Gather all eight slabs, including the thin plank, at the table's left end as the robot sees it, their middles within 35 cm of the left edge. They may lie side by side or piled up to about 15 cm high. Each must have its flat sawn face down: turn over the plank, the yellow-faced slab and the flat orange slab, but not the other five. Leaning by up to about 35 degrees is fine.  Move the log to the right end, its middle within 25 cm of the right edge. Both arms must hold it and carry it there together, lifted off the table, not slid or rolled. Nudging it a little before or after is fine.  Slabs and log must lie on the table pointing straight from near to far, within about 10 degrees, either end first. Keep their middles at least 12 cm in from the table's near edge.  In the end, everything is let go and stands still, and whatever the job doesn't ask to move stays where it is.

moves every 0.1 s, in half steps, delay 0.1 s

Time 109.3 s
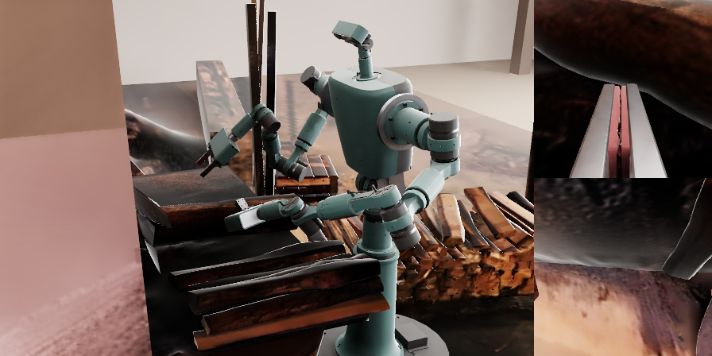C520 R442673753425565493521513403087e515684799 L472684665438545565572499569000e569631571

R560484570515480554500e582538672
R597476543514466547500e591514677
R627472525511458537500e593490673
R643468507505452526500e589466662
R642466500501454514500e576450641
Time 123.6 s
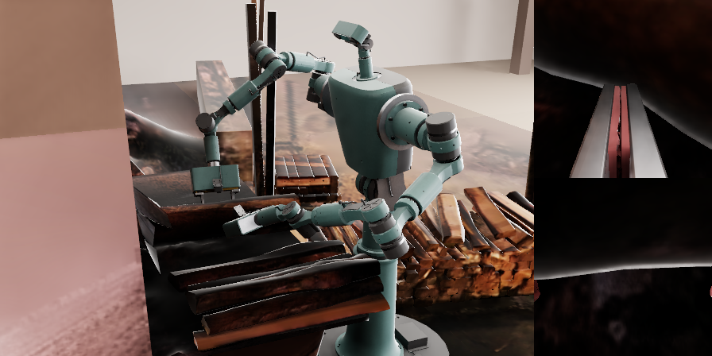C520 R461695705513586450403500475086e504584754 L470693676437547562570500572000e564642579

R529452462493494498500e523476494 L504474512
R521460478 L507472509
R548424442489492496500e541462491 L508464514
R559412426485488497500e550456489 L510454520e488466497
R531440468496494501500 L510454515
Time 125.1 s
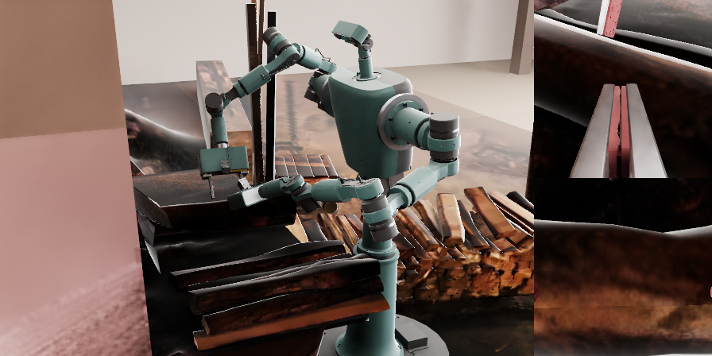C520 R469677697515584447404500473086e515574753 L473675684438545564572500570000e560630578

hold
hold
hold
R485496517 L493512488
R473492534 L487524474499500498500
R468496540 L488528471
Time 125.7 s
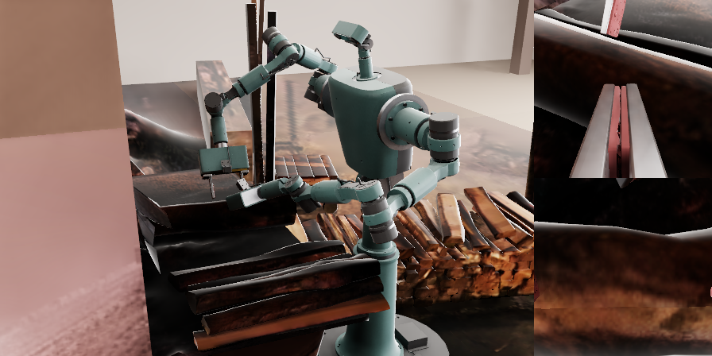C520 R468677699515583447404501473086e514574754 L472677683438546564572500570000e560631578

R468502540 L486528470498500497500
R468506543 L486528470
R469508542 L485524471496500498500
R469510542 L486526470
R469510542 L486526470
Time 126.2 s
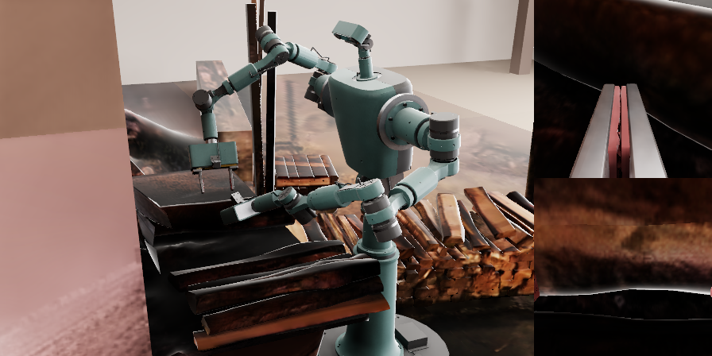C520 R459677710515583447404500473086e506573759 L468685675439549563572500570000e560630577

R469510542 L492516483
R469510542 L499504496
R483506524
R497502505
hold
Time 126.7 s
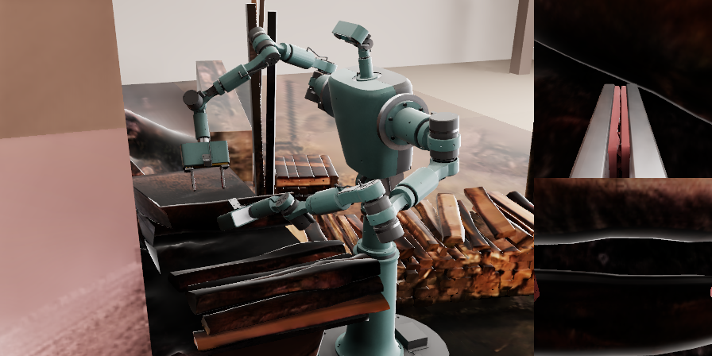C520 R452679719514584447403500474086e500575763 L467687671439549562571500570000e561631577

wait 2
R502522496 L498512507
R504544489 L497524515
R504554486 L498530520
R504554486 L496528518
R506546485 L496528518e491520517
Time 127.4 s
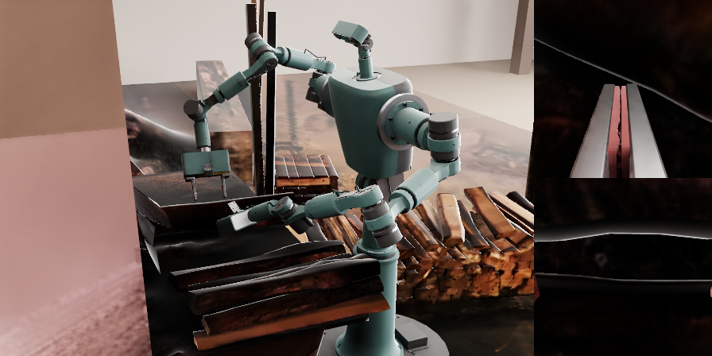C520 R453688717515584447404500474086e498580762 L466692674439549562571500570000e560635579

R505536483 L496528518
R506530482 L496528518
R506528482 L496528518
R505522483 L496516518
R505518483 L498504520
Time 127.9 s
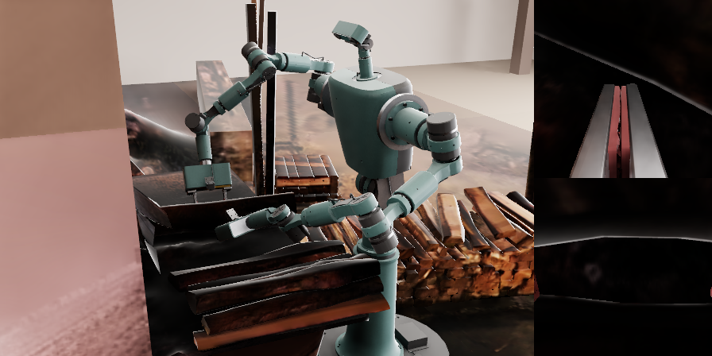C520 R455697713515584447404500473086e496586759 L464699678439549562571500570000e559641583

R504510486 L496500518
R504502489 L496500511
R503500490 L499500508
R503500490 L499498506
R503500490
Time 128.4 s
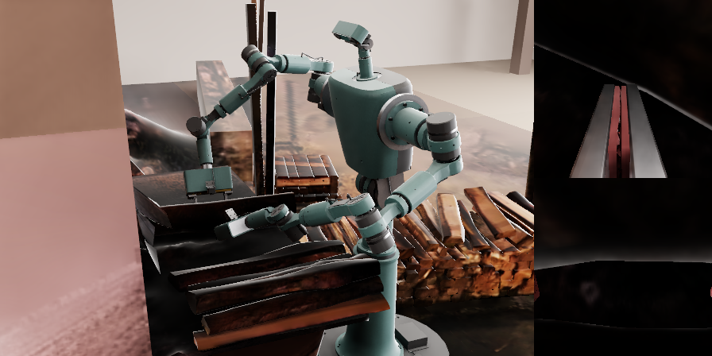C520 R455699710514584447403500474086e497588758 L464700681439549562571500571000e557642586

R503500490
R503500490
R503500490
R502498493
R503498495
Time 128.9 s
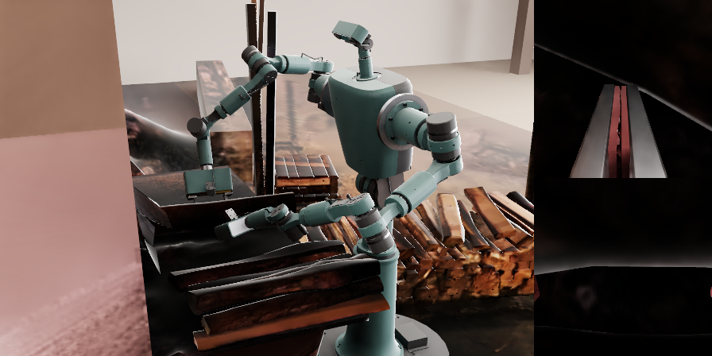C520 R455700709514584448403500474086e497589758 L464700681439550562571500571000e557642586

R503498495
R503498495
R502498496
R502498496
R503498495
R503498495
R504498492
R504498489
R504498489
R505498491
R504498492
R504498492
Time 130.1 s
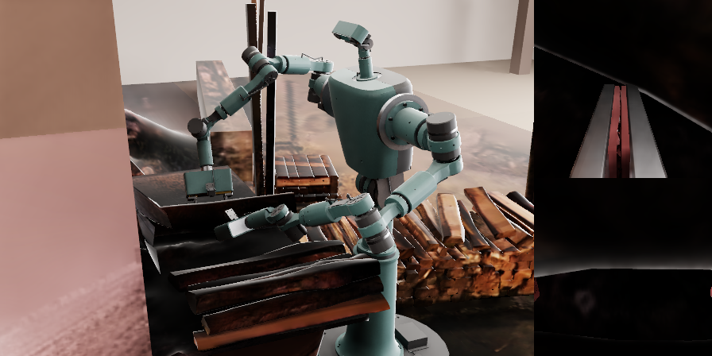C520 R455700708514585449403500474086e497589757 L464700681439550561571500571000e557642586

R505498493
R503498495
R503498495
R505498493
R503498495
R503498495
R504498492
R504496489
R507496489
R507498489
R504498492
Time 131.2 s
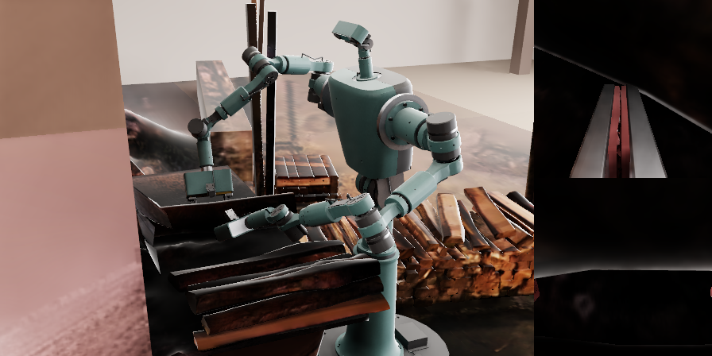C520 R456700708514585449403500474086e498589757 L463700680439550561571500571000e557642586

R504496492
R504496492 L500498503
R505498493
R505498493 L500496503
R505496493 L501496504
R503498495 L501496504
R503498495
R505496491
R506496488
R506498488
R507498489
R505498491 L500498503
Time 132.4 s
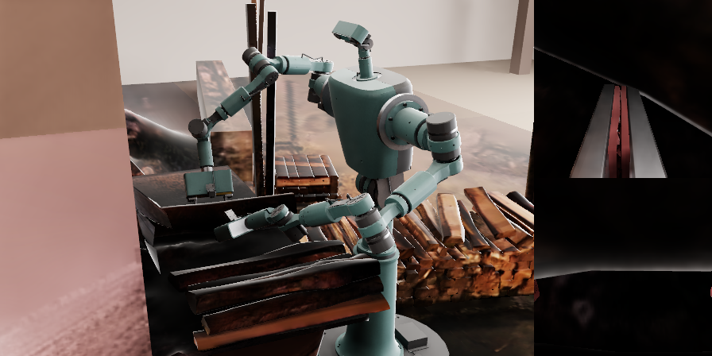C520 R456700707514585449403500474086e498590757 L463701680438550561570500571000e557642586

R504496492 L500496503
R505496493 L501496504
R505498493 L501496504
R505498493 L501496504
R505496493 L501496504
R505496493 L500496503
R505496493 L501496504
R505496491 L501496504
R506498488 L500496503
R506498488 L501496504
R506496488 L501496504
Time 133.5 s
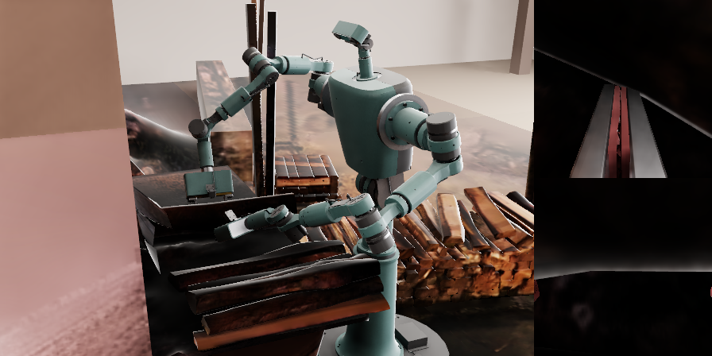C520 R456701706513585449403500474086e498590756 L463701680438550561570500571000e557642586

R507496489 L501496504
R505496491 L501494504
R505496491 L501494504
R505496491 L501496504
R504496492 L501496504
R505496493 L501494504
R507496492 L501494504
R505496491 L501496504
R505496493 L501494504
R505494493 L501490507
R507490489 L501488507
R507488489 L501488507
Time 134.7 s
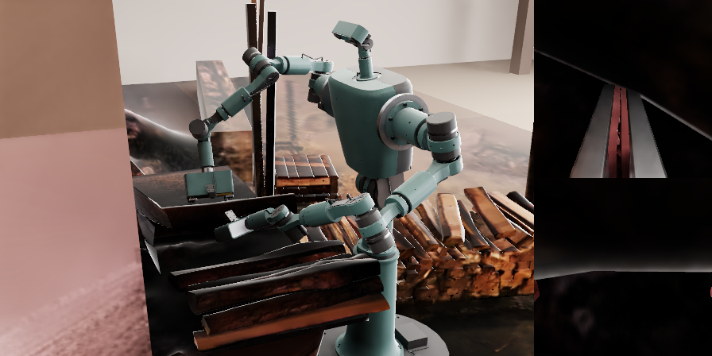C520 R456700706513585449403500474086e498590756 L463701680438551560570500571000e557642586

R508488491 L502486509
R511486491 L505484509
R515486490 L507484509
R518488491 L511486511
R517490492 L510488510
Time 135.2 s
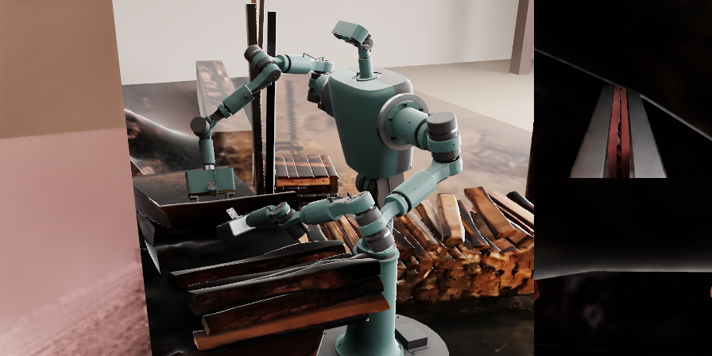C520 R457698706513586450403500475086e500588756 L465699680438551560570500572000e557641585

R515492490 L510488510
R517492492 L510490510
R517492492 L510490510
R515492490 L510490510
R515492490 L509490508
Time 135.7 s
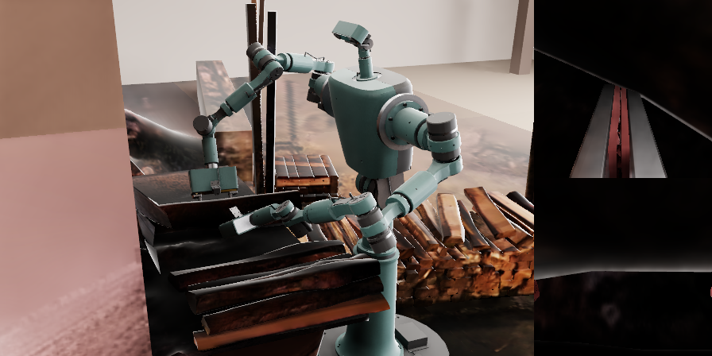C520 R460698707513586450403500475086e502586755 L467699681438551560570500572000e558641584

R514492492 L507490509
R511492491 L506490508
R511494489 L506490508
R513494490 L507492509
R514494492 L507492509
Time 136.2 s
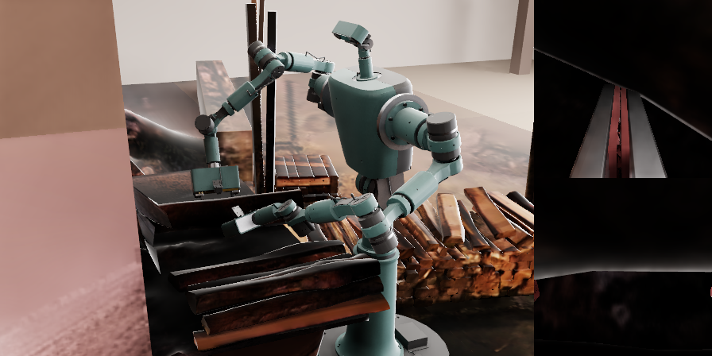C520 R461697707513586450403500475086e503584755 L469698681438551560570500572000e559641583

R514494492 L507490509e497494500
R513494490 L506492508
R513494490 L506492508
R513494490 L507492509
R513494490 L507492509
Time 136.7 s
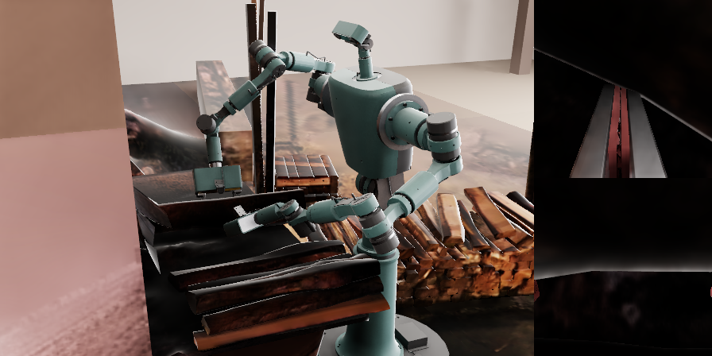C520 R463697708513586450403500475086e504583755 L470698682438551560570500572000e559641583

R514494492 L506490508
R513494490 L506490508
R510496490 L503492508
R508496491 L502492506
R507494489 L503492508
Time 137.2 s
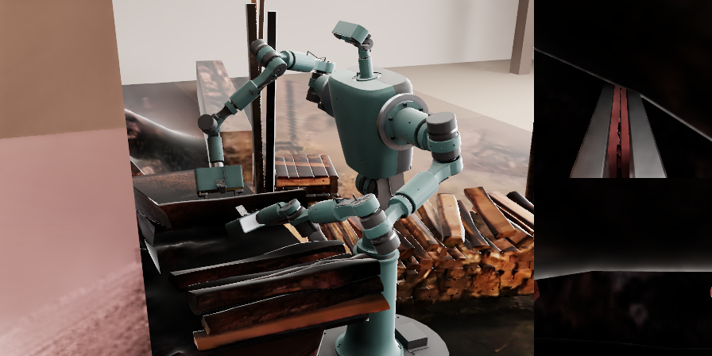C520 R464697708513585450403500475086e505583755 L471698682438551560570500572000e560642582

R507494489 L502492509
R507496489 L501492507
R507496489 L501492507
R507494489 L501492507
R507494489 L501492507
R507496489 L501492507
R507496489 L502492509
R507494489 L502492509
R507494489 L501492507
R519492492 L513488510
R530490496 L524486514
R532488498 L527486515
R532488498 L526486513
R532488498 L526486513
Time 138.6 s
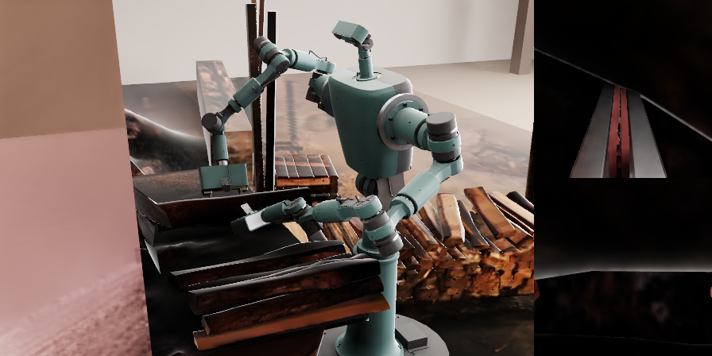C520 R468696709513586450403500475086e507580754 L476697683438551560570500572000e561642581

R530488496 L526486513
R533480497 L528478513
R534474498 L530472515
R526466497 L520462512
R518458496 L511456511e488464494
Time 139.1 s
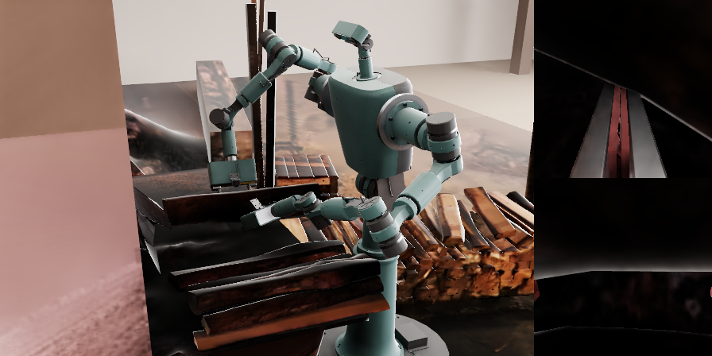C520 R475692712513585450403500474086e512574754 L483693685438551560570500572000e563641580

R510456500 L504452515
R505458503498498497500 L499452518
R500470510 L497466525500500500500
R497484515 L495482529
R497490515 L494486531
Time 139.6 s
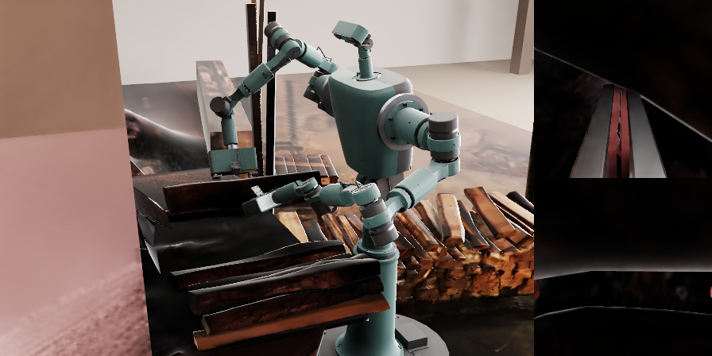C520 R475684715514585450403500474086e515569756 L483685689438552559569500572000e558634580

R497490515497496500500 L492484532
R497490515 L494486531
R497492515 L494488531e486510521
R497494515 L492490532501500502500e486512524
R495496517 L493492533
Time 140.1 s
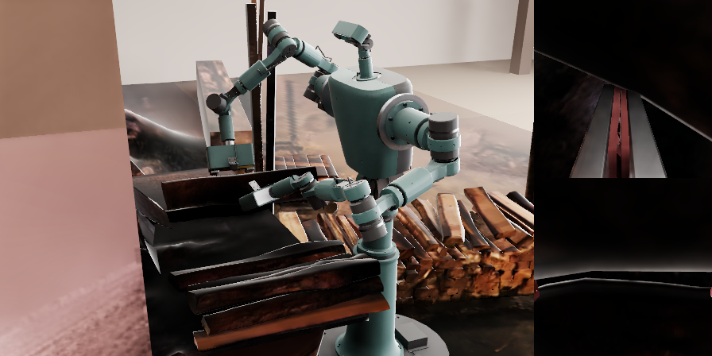C520 R473682721514585450404500473086e513568758 L480683695438552559569500572000e554634586

R495496517498496497500 L493492533
R495496517 L492492535501500502500
R501496507 L496492524
R501496507 L496492524
R497496512 L494492531
